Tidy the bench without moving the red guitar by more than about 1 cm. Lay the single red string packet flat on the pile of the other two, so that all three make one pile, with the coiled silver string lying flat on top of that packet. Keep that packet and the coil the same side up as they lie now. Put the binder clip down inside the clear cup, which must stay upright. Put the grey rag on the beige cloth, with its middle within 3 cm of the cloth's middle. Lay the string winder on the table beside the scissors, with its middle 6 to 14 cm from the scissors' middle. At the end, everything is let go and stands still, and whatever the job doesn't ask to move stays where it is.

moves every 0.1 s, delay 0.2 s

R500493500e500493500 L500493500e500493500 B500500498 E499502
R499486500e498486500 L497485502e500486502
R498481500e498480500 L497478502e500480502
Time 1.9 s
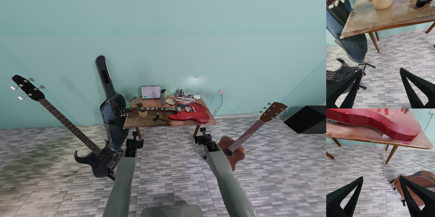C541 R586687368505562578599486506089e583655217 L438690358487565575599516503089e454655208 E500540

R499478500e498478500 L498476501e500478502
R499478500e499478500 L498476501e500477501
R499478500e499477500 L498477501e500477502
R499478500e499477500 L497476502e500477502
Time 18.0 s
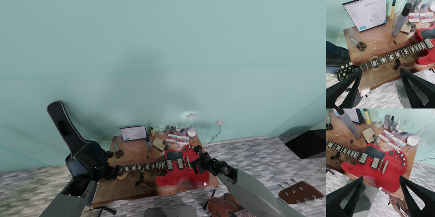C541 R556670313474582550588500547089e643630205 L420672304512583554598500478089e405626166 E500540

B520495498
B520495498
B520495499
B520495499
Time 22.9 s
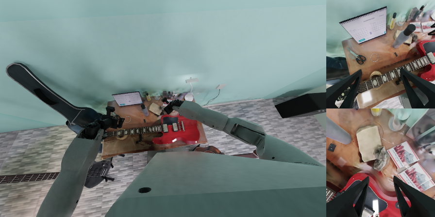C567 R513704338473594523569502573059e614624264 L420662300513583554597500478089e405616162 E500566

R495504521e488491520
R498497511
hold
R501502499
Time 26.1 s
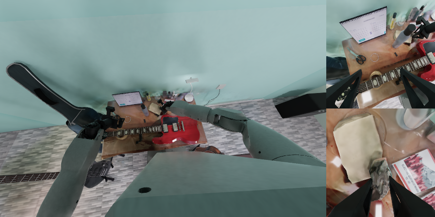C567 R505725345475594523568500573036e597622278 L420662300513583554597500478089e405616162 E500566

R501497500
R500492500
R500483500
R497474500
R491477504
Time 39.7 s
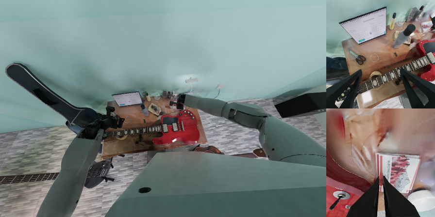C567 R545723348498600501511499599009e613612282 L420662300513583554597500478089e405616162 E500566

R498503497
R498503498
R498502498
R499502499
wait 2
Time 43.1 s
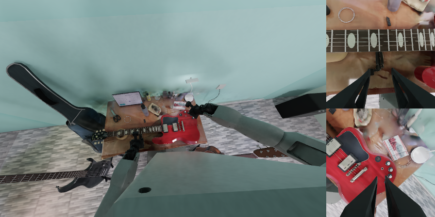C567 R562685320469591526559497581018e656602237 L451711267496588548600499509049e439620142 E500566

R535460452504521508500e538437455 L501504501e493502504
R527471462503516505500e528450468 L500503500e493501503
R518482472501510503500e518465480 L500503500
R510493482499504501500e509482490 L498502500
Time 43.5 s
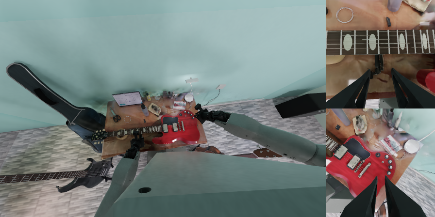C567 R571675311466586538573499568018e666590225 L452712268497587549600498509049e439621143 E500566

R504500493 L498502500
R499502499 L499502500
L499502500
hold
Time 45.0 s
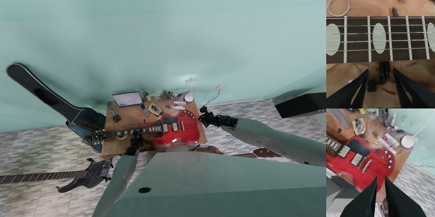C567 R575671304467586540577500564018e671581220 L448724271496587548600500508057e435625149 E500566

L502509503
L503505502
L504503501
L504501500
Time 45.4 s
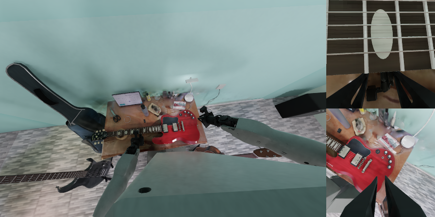C567 R575671304467586540577500564018e671581220 L447727272496587548600500508057e435626152 E500566

L504502499
L503502499
L503501499
L503501499
L502501500
hold
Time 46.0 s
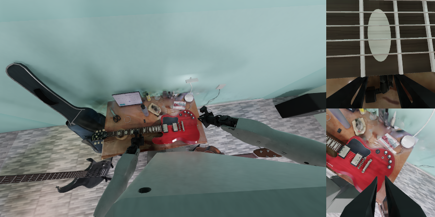C567 R575671304467586540577500564018e671581220 L448728272496587549600500508057e436627152 E500566

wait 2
L505501500499500500460
L508501500499500500460
L508502500500500500460
L505502500500500499472
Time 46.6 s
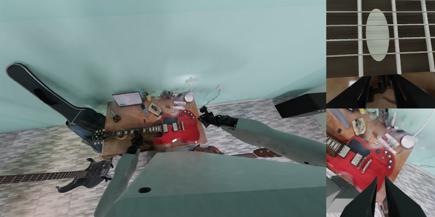C567 R575671304467586540577500564018e671581220 L448728272496587548600500508037e436627152 E500566

L501501500500500500472
L499501500500500500472
L499498496
L499496492
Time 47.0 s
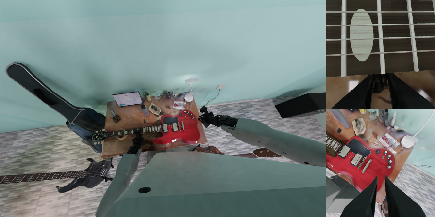C567 R575671304467586540577500564018e671581220 L450728272496587548600500508029e437627152 E500566

L498493483500504500490
L498490474500508500490
L493488468499512501490
L491486468500515502490
L490478480500517502490
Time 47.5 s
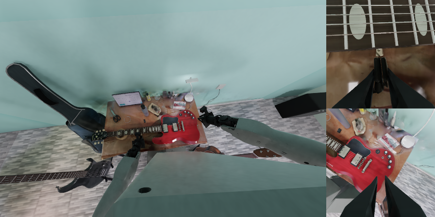C567 R575671304467586540577500564018e671581220 L452724266501587549600498501029e432622148 E500566

L489472489500518502490
L489464499500521501490e437467514
L488459506501522501490e432464523
L486462513501521501490e437468530
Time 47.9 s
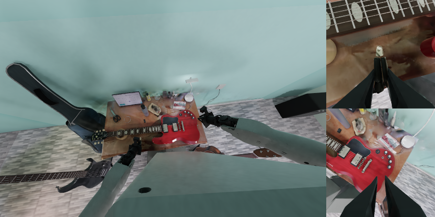C567 R575671304467586540577500564018e671581220 L450716257512588546598498479029e416611145 E500566

L485466516501521501490e441470534
L481473529501519501490e447478543
L478479539500518501490e453485550
L473484555500518502490e457492561
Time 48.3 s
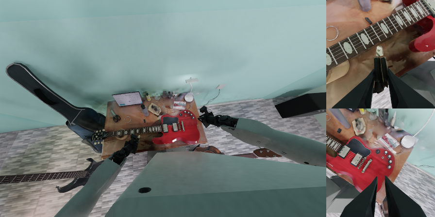C567 R575671304467586540577500564018e671581220 L447705262522587543590498457029e397602153 E500566

L468484572503519502490
L470489568503517502490e471499563
L475492554502514502490e479499550
L475493551502513502490e485500545
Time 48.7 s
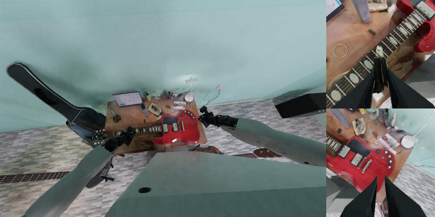C567 R575671304467586540577500564018e671581220 L439699277532587537579497439029e383598170 E500566

L478494545502510502490
L478499543502508501490
L479502540502506501490
L479506538502506501490
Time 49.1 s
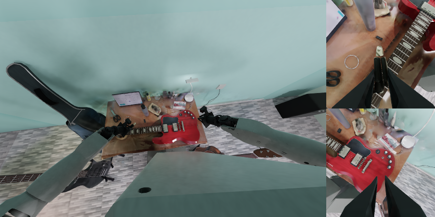C567 R575671304467586540577500564018e671581220 L432698292537587531568497427029e378599185 E500566

L482506536502506501490
L480508538502505501490
L482508536502504501490
L482510538502504501490
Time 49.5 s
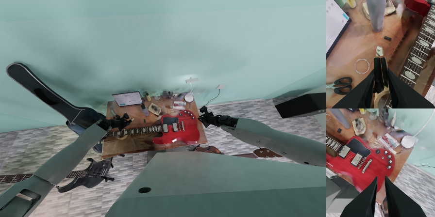C567 R575671304467586540577500564018e671581220 L425702303540588528561498421029e378602196 E500566

L485510533501505500490
L482512536501505500490
L483509534502504500490
L482509538502504500490
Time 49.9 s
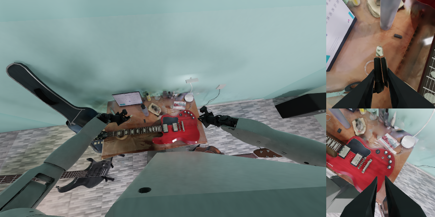C567 R575671304467586540577500564018e671581220 L418707314541588524554498416029e381608205 E500566

L485509532501505500490
L484511535501505500490
L488506529502503500490
L486507532502503500490
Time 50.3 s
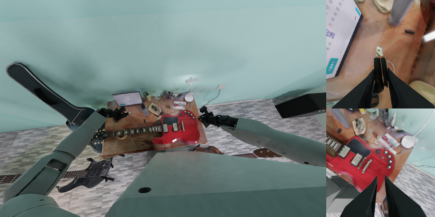C567 R575671304467586540577500564018e671581220 L412712324543588521548498412029e385613216 E500566

L492505524501504500490
L486514523500503501490
L489512528501504500490
L491519525
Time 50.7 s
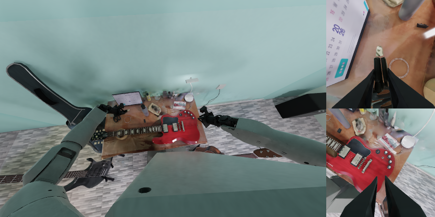C567 R575671304467586540577500564018e671581220 L406716333544588519543498410029e390616227 E500566

L495521520
L499520511
L501517505
L500513502
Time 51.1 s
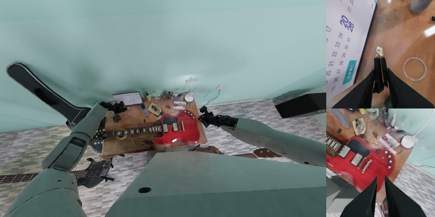C567 R575671304467586540577500564018e671581220 L403722341545587519540500408029e397619238 E500566

L498510502
L498505502
L499501503
hold
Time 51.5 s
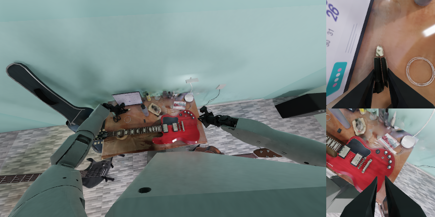C567 R575671304467586540577500564018e671581220 L403727340545587518540498408029e401621241 E500566

hold
L498501501
L498501501
L499501501
hold
L499501501
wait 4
L499502500500500500516
L499501500500500500516
L500501500500500500515
hold
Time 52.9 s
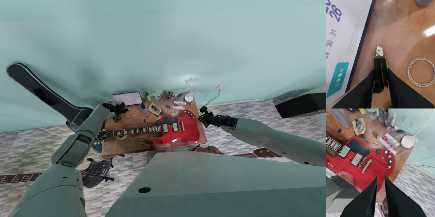C567 R575671304467586540577500564018e671581220 L403727341545587519540499408035e401621241 E500566

hold
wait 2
L500496500
L500491500
L501478499
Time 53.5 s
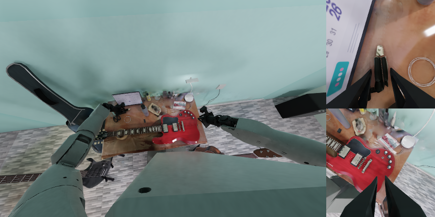C567 R575671304467586540577500564018e671581220 L403728341545588519540499408043e401621241 E500566

L498467498
L496468486500504502500
L495474476500507504500
L499483458498512506500
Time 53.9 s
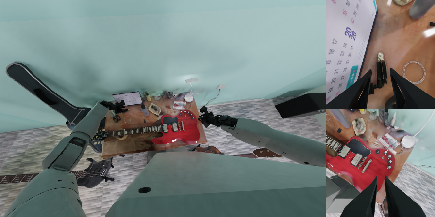C567 R575671304467586540577500564018e671581220 L405718342545587519539500408043e395618236 E500566

L502489446497516508500
L503493444497517509500
L502494448497515508500
L501497460498512507500
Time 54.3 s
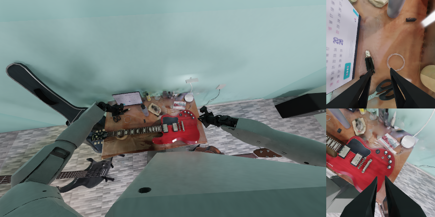C567 R575671304467586540577500564018e671581220 L406709328540591511523502403043e385610225 E500566

L501500468499510506500
L502511482499506503500
L504519492
L505520498
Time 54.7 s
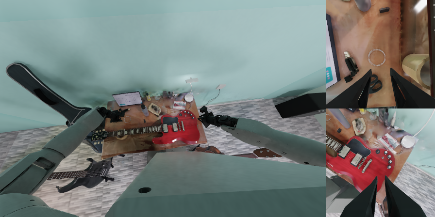C567 R575671304467586540577500564018e671581220 L408709313533594502507499400043e378604218 E500566

L506515499
L503506502
L500503502
L499501502
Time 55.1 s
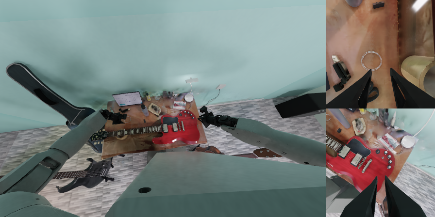C567 R575671304467586540577500564018e671581220 L410715310533594500506498400043e380606218 E500566

L499501502
hold
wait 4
L501505500500500500485
L502510499500500500485
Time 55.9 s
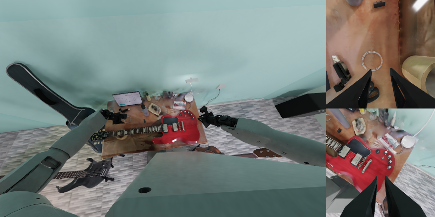C567 R575671304467586540577500564018e671581220 L410715310533594500506498400043e380607218 E500566

L505517499500500500492
L508521499
L508522499
L508520499
